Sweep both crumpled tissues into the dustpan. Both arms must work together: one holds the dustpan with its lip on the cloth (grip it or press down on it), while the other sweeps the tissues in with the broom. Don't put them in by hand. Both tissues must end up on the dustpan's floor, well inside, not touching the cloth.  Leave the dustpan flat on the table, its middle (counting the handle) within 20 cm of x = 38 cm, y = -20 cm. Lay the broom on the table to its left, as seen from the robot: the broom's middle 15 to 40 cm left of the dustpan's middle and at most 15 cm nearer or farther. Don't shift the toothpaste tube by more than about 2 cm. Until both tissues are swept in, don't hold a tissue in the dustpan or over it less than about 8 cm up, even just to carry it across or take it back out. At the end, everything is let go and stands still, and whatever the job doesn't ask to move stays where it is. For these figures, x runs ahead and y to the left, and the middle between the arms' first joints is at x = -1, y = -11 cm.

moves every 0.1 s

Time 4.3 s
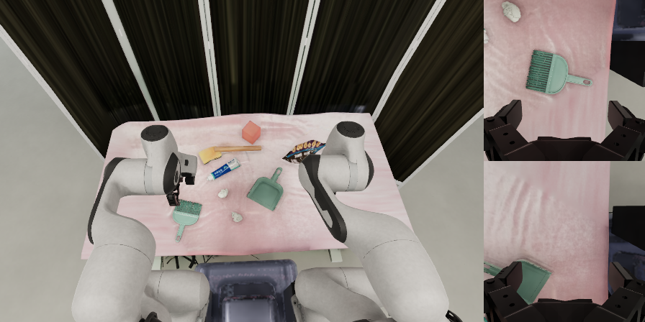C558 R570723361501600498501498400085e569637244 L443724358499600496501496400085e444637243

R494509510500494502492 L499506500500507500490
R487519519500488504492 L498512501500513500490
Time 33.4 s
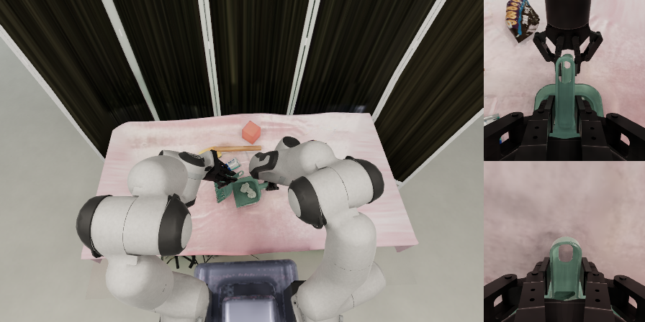C558 R529790398480598496521501402028e554644323 L490757391573567515519501402019e447632298

R500502500 L465517491496502517490
R500502500 L470515492497501514490
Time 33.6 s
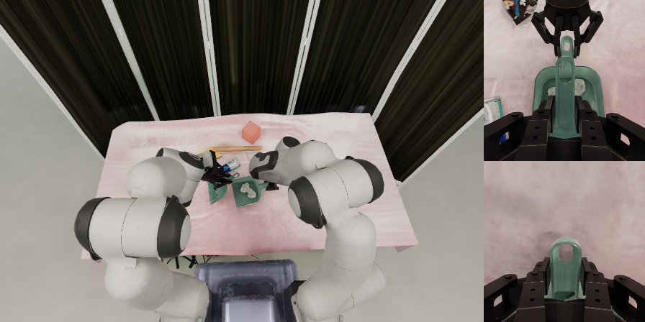C558 R529790398480598496521501402028e554644323 L485759390566574513518501402019e446632297

R500503500 L468516491497501515490
R500503500 L465519490497502517490
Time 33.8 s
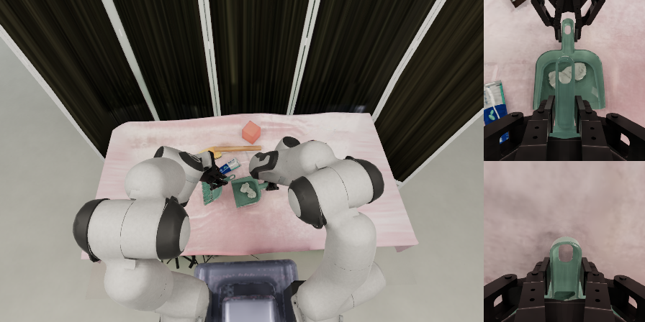C558 R529790398480598496521501402028e554644323 L480761389559580512518501402019e446632297

R500503500 L470517490497502515490
R500503500 L468519490497502515490
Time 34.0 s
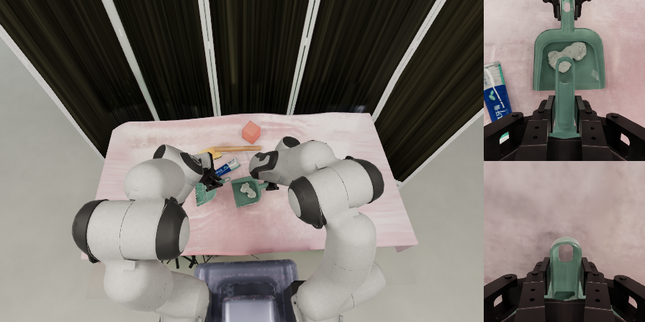C558 R529790398480598496521501402028e554644323 L475764389552585510517502401019e446632296

R500503500 L465522490496502517490
R500503500 L469520490496501514490
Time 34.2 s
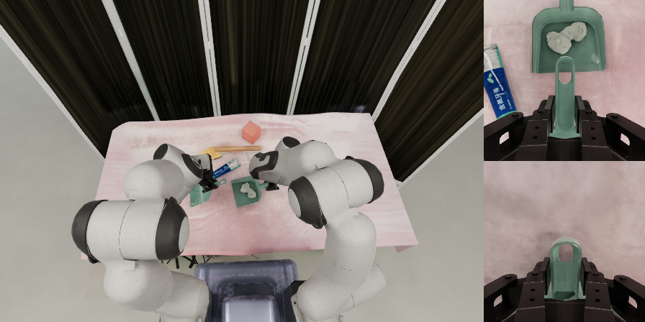C558 R529790398480598496521501402028e554644323 L470766388544589509516502401019e446632296

R500503500 L467522490496501515490
R499503501 L464525490496502517490
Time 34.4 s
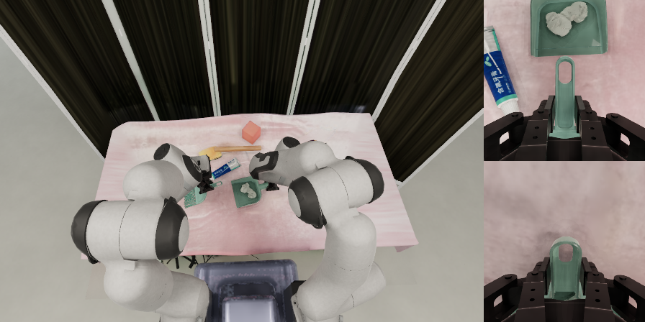C558 R529790397480598496521501402028e554644323 L465768386537593508516502401019e446632296

R499502501 L468524490496502515490
R499502501 L469530491496501515490
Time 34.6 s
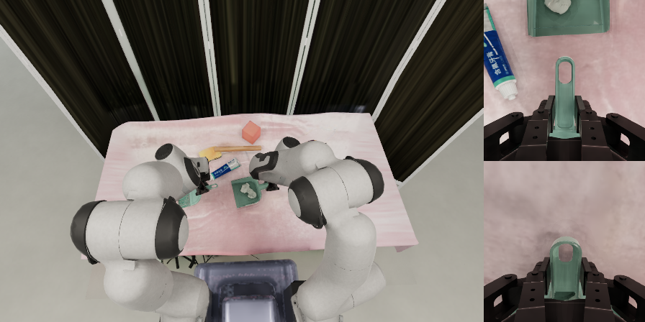C558 R529790397480598496521501402028e554644323 L460770385529596507515502401019e445632296

R499502501 L467537491496501517490
R499502501 L468540492496501517490
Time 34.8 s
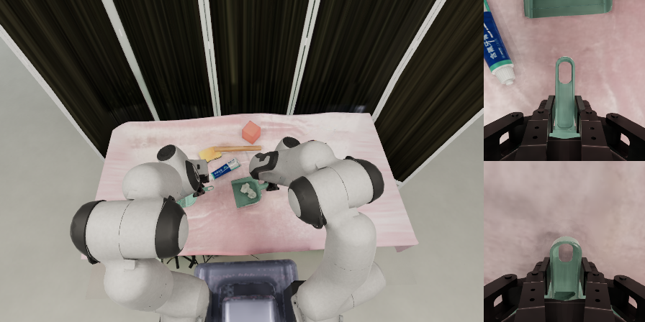C558 R529790397480598496521501402028e554644323 L455773384520598506515503401019e445632297

R499502501 L471546493495501516490
R499502501 L476548495495502514490
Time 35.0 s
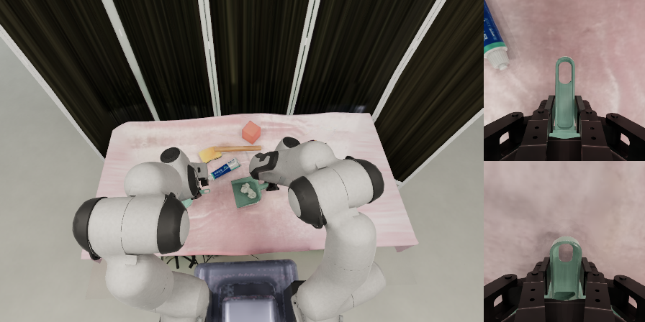C558 R529790397480598496521501402028e554644323 L451777383513599505514504401019e446632300

R499502502 L480547497495502512490
R499501502 L484544497495501511490
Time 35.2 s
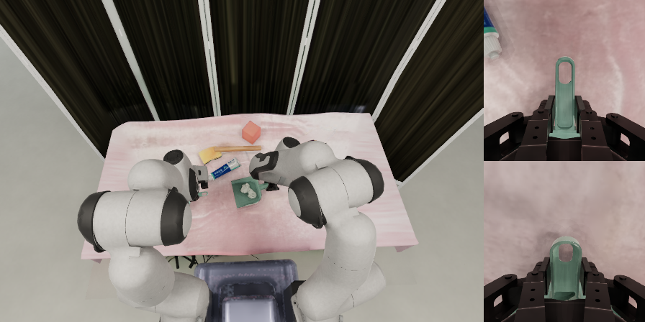C558 R529790397480598496521501402028e554644323 L449780382509600505514503401019e446633303

R499501502 L488538498495501509490
R498501502 L491533499496501506490
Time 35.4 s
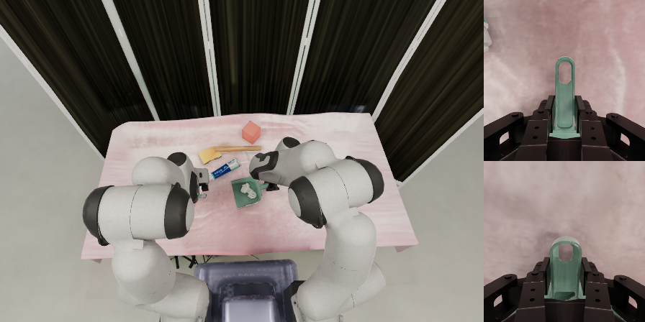C558 R529790397480598496521501402028e554644323 L447785381504600503514503401019e447635307

R498501502 L493529501496501504490
R498501502 L493527502497501504490
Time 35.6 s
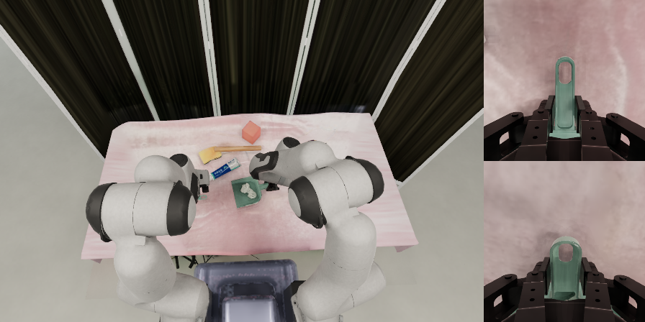C558 R529790397480598496521501402028e554644323 L447786381503600503514503401019e447636308

R498501502 L493526502497501503490
R499501502 L493526502497501503490
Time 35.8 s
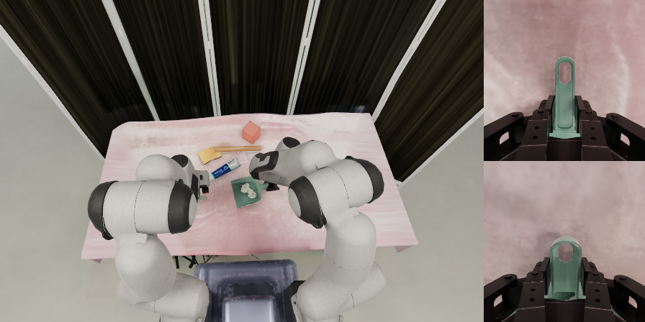C558 R529790397480598496521501402028e554644323 L447788381502600503514503401019e448636310

R499501501 L494526502496501503490
R499501501 L494525502496501503490
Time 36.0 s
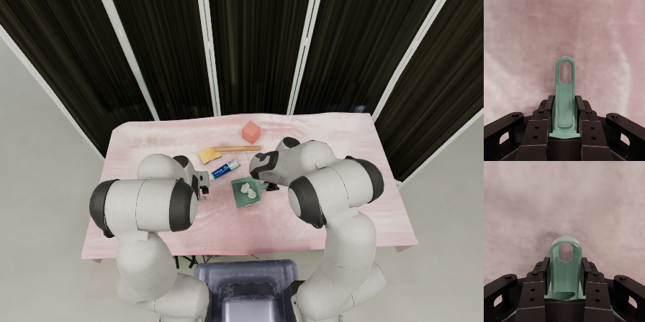C558 R529790397480598496521501402028e554644323 L446789381502600503514503401019e448637311

R499501501 L495522503497501502490
R499501501 L496520503497501502490
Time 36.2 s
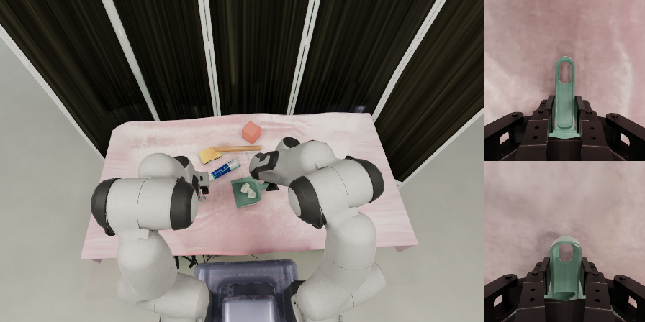C558 R529790397480598496521501402028e554644323 L446790381501600503514503401019e448637312

R499501501 L496518502497501502490
R499501501 L496517502497501502490
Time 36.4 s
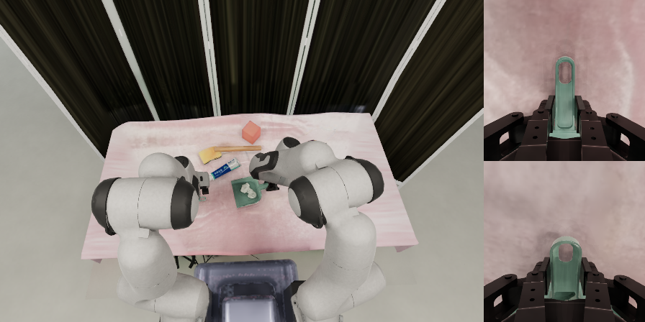C558 R529790397480598496521501402028e554644323 L446790381501600503514503401019e448637312

R499501501 L497517502497501502490
R499501501 L497517501497501502490
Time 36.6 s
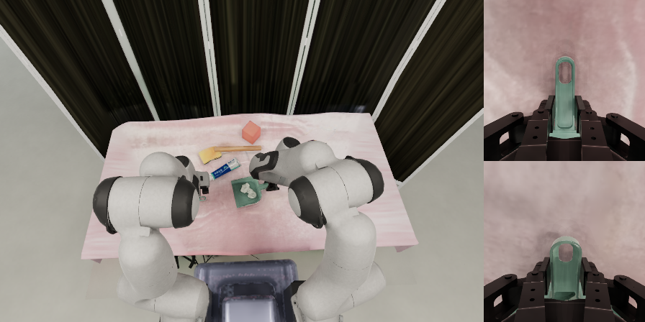C558 R529790397480598496521501402028e554644323 L446791382501600502513502401019e449638314

R499501501 L497515500497501501490
R499501501 L497511498
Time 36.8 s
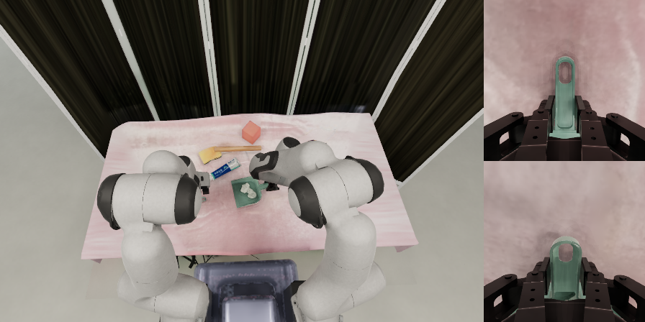C558 R529790397480598496521501402028e554644323 L446793382500600501513501401019e449639316

R499501501 L498506498
R499501501
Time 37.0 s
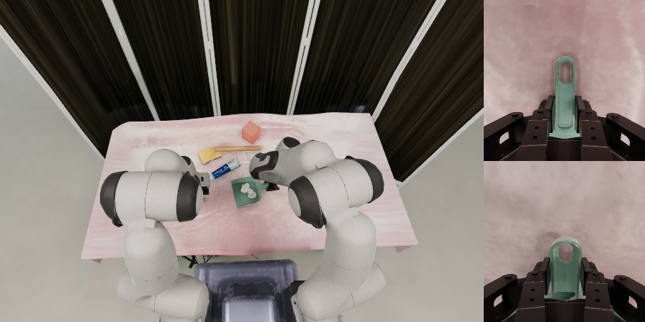C558 R529790397480598496521501402028e554644323 L445795382500600500513500401019e450640318

R499501501 L500498498
R499501501 L500498498
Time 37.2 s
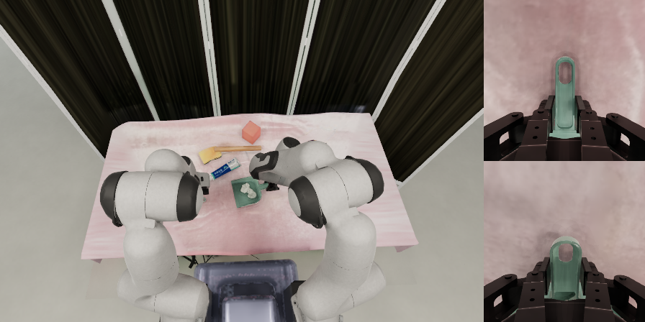C558 R529790397480598496521501402028e554644323 L445795382500600500513500401019e450640318

R499501501 L500498498
R499501501500500500520 L500498498500500500521
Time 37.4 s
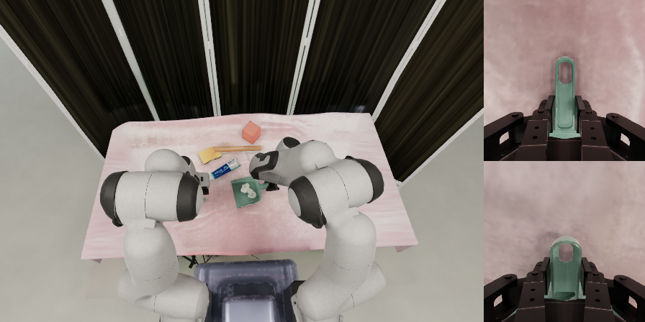C558 R529790397480598496521501402028e554644323 L445795382500600500513500401019e450640318

R499501501500500500520 L500498498500500500521
R499501501500500500520 L500498498500500500521
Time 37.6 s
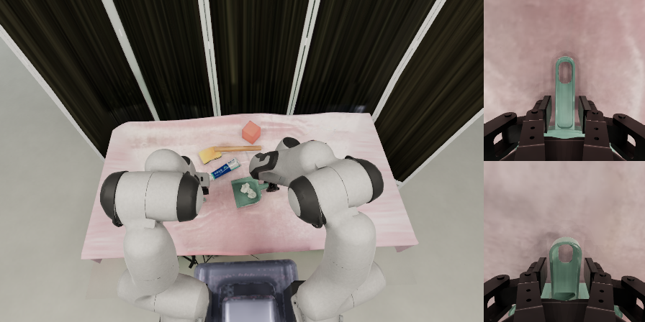C558 R529791397480598496521500402042e554644323 L445795382500600500513500401034e450640318

R499500501500500500511 L501498498500500500512
R499497501 L501498498
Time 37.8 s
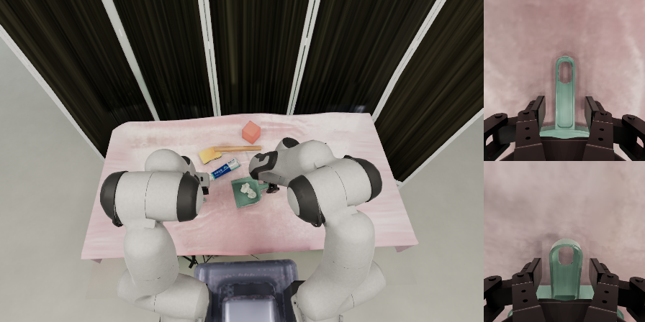C558 R529792398480598496521500402048e553645324 L445795382500600500513500401040e450640318

R499495501 L501498498
R499495500 L500498498
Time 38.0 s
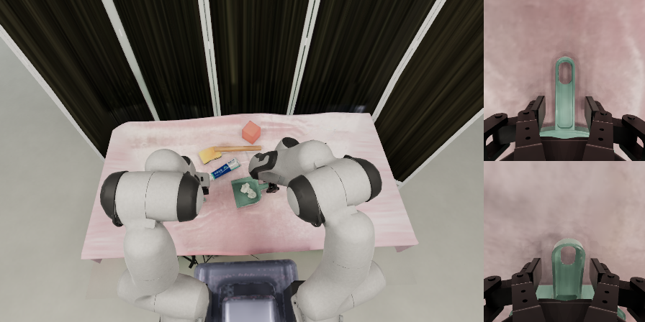C558 R529792398480598496521501402048e553645324 L445795382500600500512500401040e450640318

R500496499 L500498498
R500496498 L500498498
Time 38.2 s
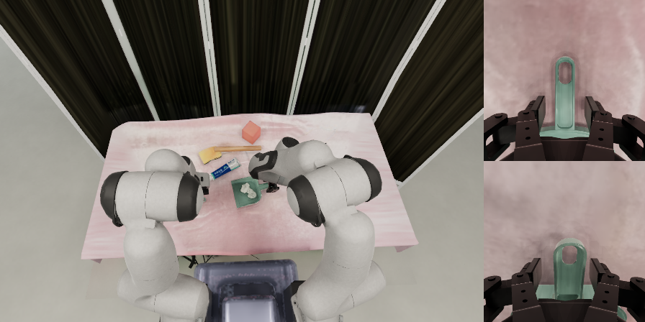C558 R528791398480598496521501402048e553645324 L445795382500600500513500401040e450640318

R500496498 L500498498
R500497498 L500498498
R500487498500500500510 L501487499500500500512
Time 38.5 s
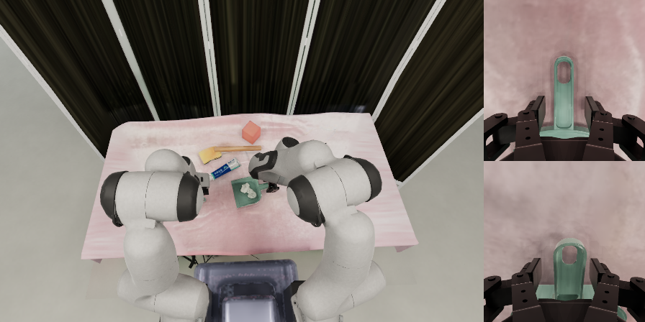C558 R528791398480598496521501402049e553645324 L445795382500600500513500401040e450640318

R499478498500500500510 L501477499500500500512
R498462497499500500519 L501458499500500500528
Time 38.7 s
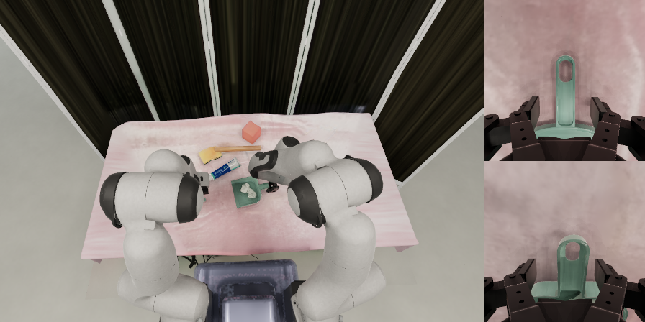C558 R528789399479598497521502402058e554644323 L445793382499600500512500401052e450639316

R497449494499500500510 L501443498500500499517
R496442492498500499526 L501434497500499499533
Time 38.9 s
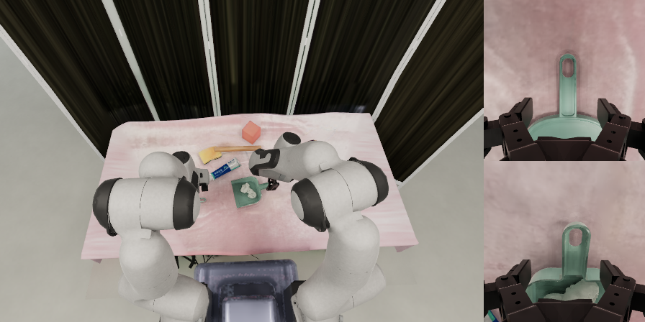C558 R527785400478598497521502402068e555642320 L445789383499600500512500401064e449637312

R496440490499500498517 L501431495500499499521
R496450488499500498516 L501441493500499499516
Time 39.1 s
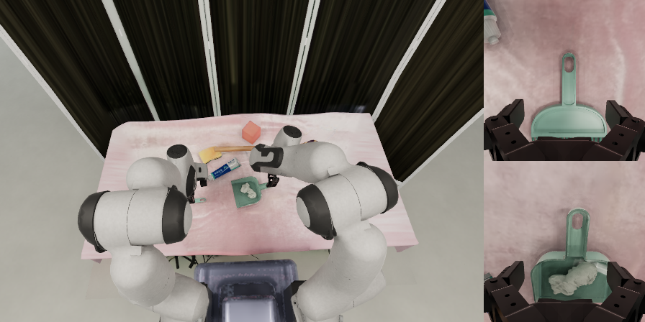C558 R525773400478597497522502402083e557638314 L445777383500600500512500401083e445633301

R497461487498500497500 L500453493
R500479487498501497500 L499472493
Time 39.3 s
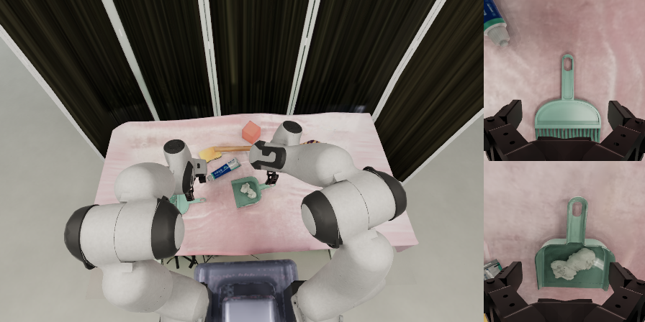C558 R523767400477597498522503402085e559636309 L446769383502600501511500401085e443631294

R504492489498501497500 L497487494
R506500490498501497500 L496496495
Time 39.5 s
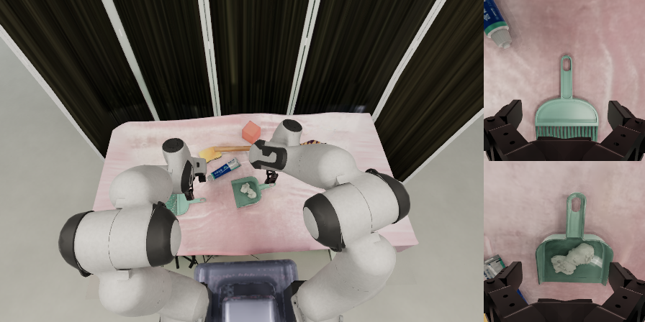C558 R523765399477597498521503402085e559635308 L446767382502600501511501401084e442631292

R507503490498500496500 L496500497499499503500
R506502491498500496500 L496499498499499503500
